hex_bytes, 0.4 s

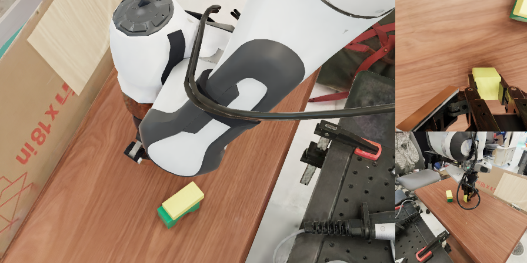R -58 840 398, 1 100 -2, -59 -1 -81, 29. Camera 863, 0 89 46, 100 0 0

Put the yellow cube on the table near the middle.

7FD7FD7FD7F17FA80BFF1
